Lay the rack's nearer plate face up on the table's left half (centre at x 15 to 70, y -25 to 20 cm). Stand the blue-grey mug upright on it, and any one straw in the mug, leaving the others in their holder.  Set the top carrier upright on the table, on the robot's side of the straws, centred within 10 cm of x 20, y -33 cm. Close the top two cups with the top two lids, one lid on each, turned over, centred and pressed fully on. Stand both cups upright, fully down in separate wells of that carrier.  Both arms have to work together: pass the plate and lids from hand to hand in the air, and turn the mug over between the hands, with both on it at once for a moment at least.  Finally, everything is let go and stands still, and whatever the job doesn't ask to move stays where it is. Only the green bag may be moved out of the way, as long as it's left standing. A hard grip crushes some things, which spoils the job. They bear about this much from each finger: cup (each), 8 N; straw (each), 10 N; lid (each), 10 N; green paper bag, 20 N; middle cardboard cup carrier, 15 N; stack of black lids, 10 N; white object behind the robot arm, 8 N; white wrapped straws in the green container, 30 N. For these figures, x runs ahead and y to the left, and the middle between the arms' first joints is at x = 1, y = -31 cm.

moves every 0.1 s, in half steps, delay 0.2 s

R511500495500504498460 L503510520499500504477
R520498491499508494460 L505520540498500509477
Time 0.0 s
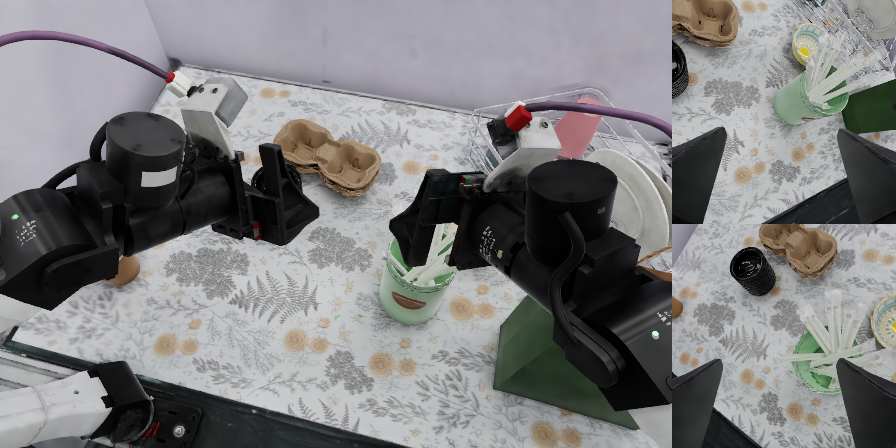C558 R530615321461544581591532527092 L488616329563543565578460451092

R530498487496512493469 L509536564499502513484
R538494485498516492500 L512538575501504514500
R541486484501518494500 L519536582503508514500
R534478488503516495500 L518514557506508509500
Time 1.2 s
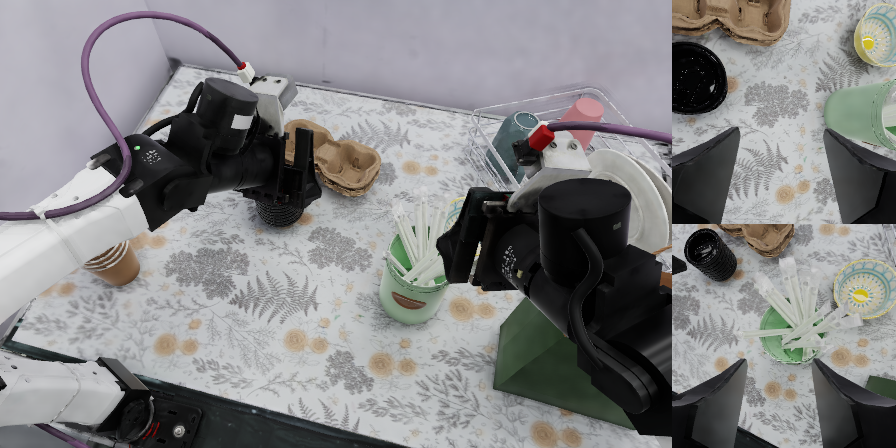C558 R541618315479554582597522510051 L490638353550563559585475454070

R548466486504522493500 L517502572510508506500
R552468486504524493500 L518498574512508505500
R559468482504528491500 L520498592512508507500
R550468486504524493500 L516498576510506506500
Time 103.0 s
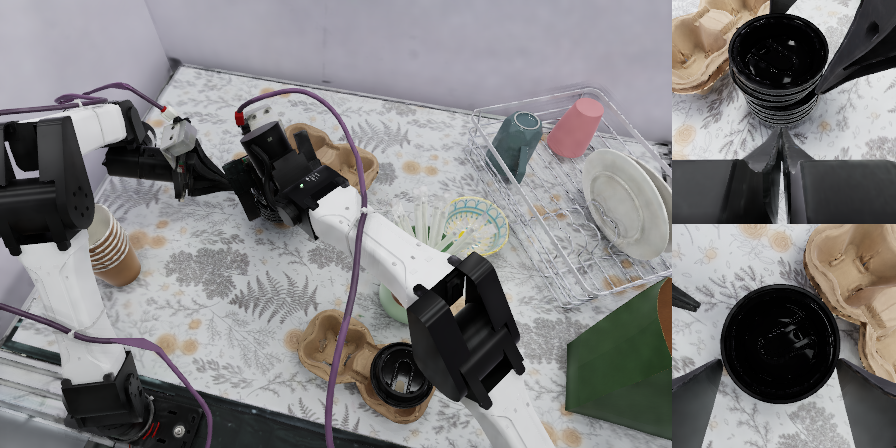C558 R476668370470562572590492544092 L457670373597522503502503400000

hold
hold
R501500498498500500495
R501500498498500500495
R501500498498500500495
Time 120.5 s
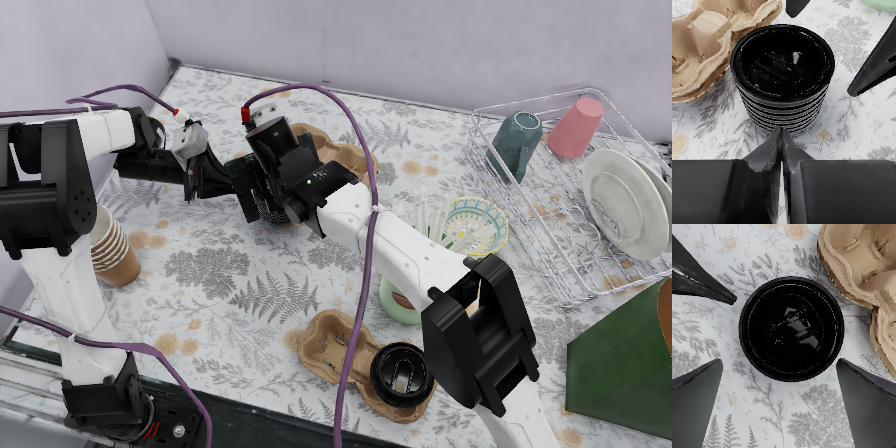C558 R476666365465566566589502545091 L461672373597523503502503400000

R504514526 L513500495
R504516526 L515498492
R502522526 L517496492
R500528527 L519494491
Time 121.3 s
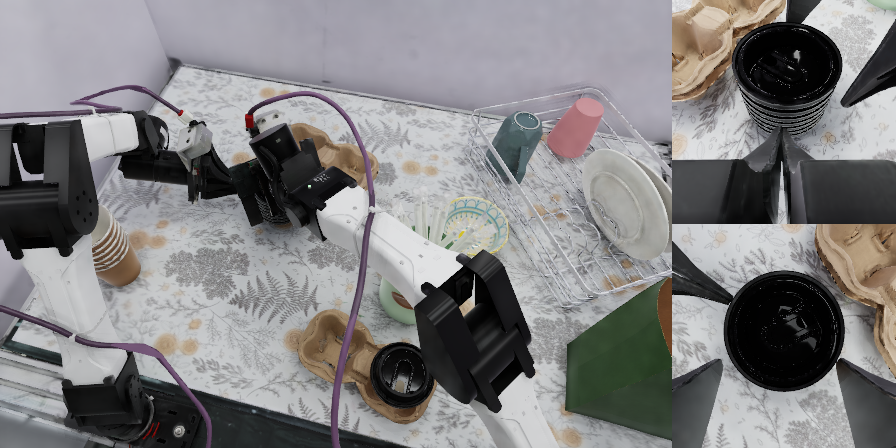C558 R477671367466567566590502544091 L462674374597523503503501400000

R497490523505502505500 L510486491
R497490523505502505500 L510486491
R499492521 L509486494
R499498515 L505490497
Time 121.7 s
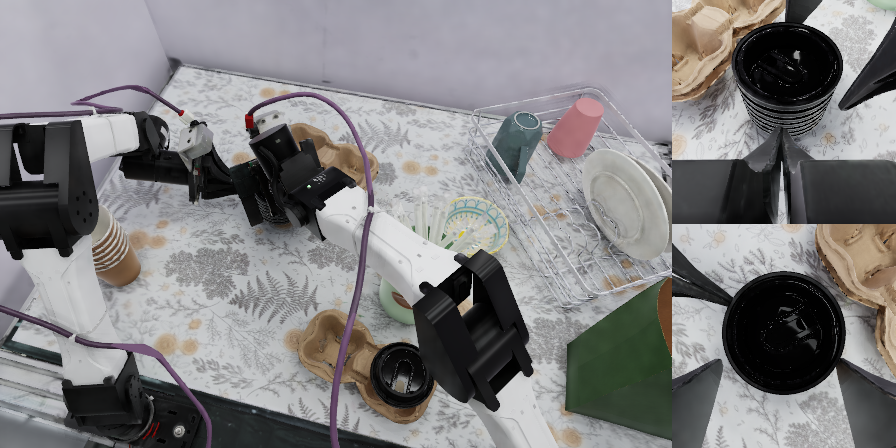C558 R477670368466566567590502544091 L463673374597523503503501400000

R499500506
hold
L500504498
hold
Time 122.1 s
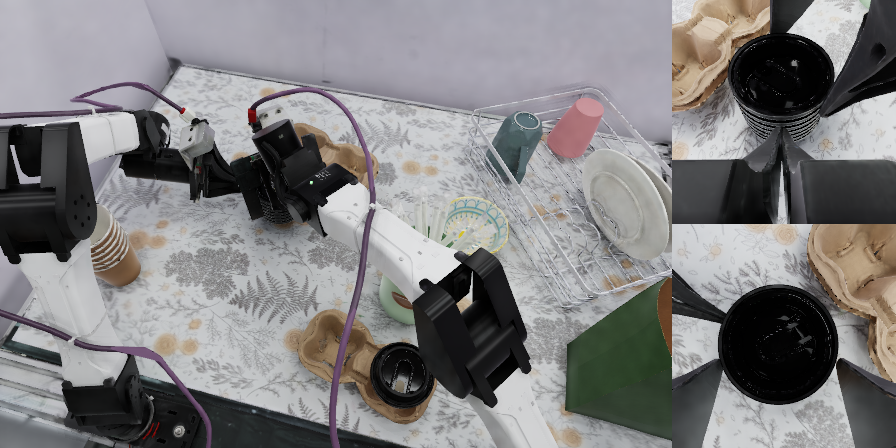C558 R477670370465565568590502543091 L464671373597523503502502400000

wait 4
R498498499 L500502502
R497498497 L502502501
R498496499
R498496499 L504502501
R498494499 L506500499
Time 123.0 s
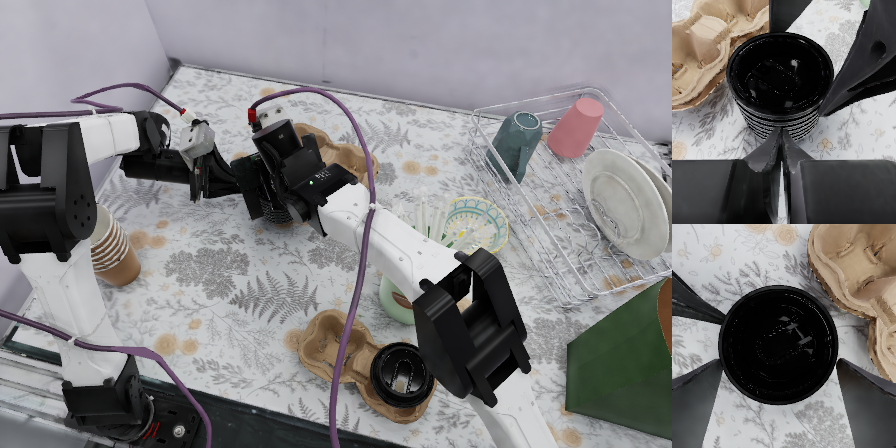C558 R477670370465565568590502543091 L464672373597523503503502400000

R500496498 L506500499
R499498496 L504498499
R499500496 L502496501
R499500496 L502496501
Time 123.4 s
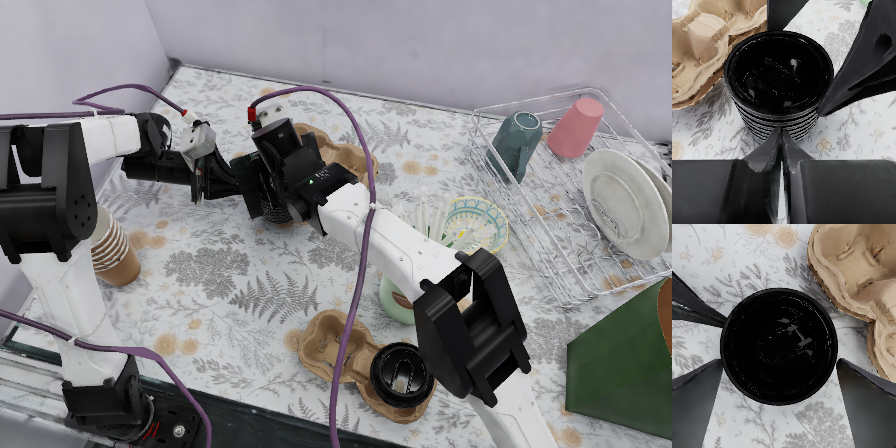C558 R477669370465564568590503543091 L464672373597523503503501400000

L502496501
R499500496 L502496501
R499500496 L502496500
R501502496 L502496500
L500496500
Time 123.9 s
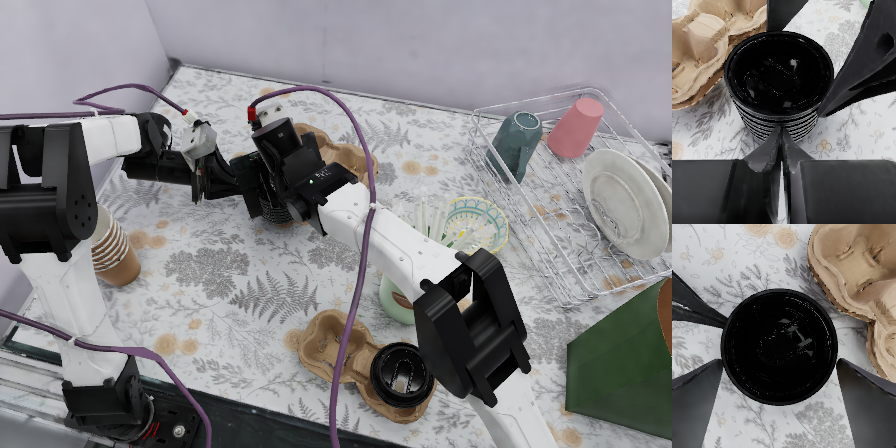C558 R477669370465564568590503543091 L464672373597523503503501400000

hold
hold
hold
hold
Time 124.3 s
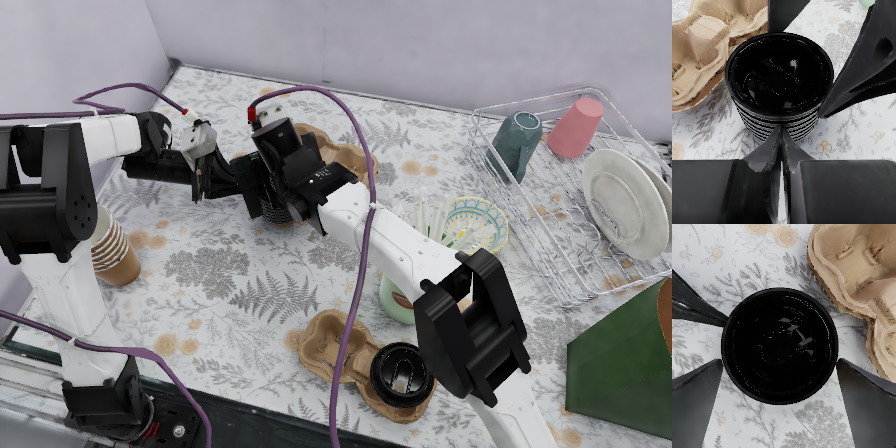C558 R477669370465565568590503544091 L464672373597523503502501400000

R500500498498500500495
R500500498498500500495
R500500498500500500495
R500498500500500500495
R500498500500500500495
R500498500500500500495
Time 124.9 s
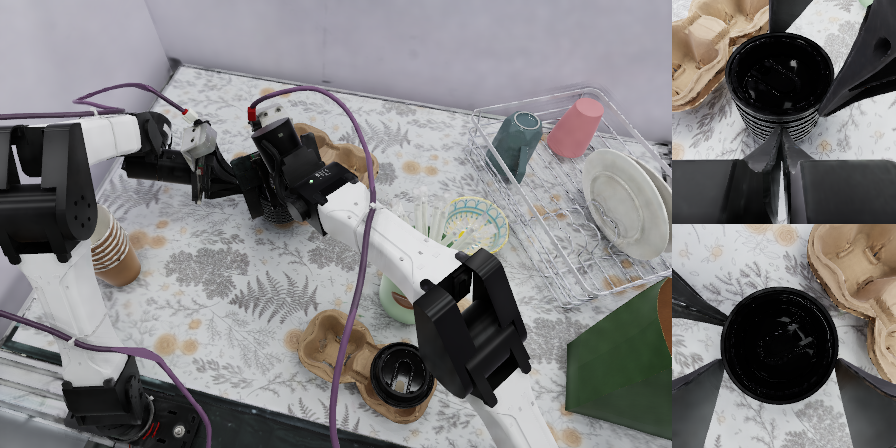C558 R477669370465565568590503543089 L464672373597523503502501400000

R496498499500500500507 L502500501
R494498499 L502498501
R490498500 L504498501
R488500501 L506498501
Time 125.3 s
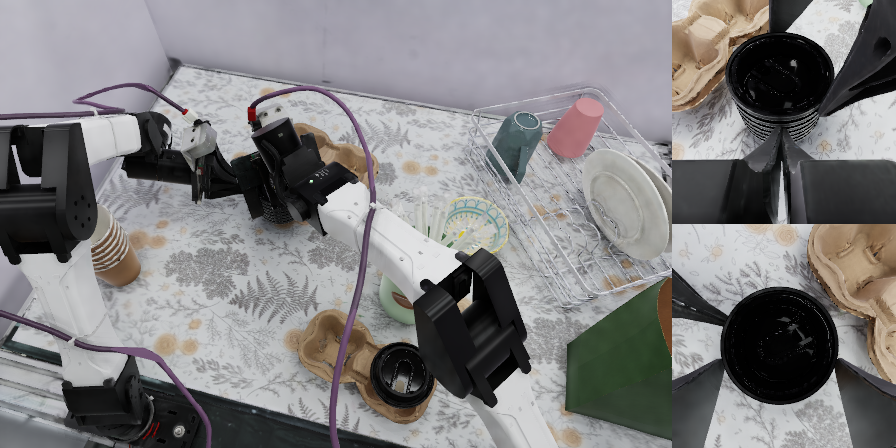C558 R477669370465565568590503544089 L464672373597523503502502400000

R490504502 L508498498
R494512499 L505500497
R494514499 L503502495
R494514499 L503504495
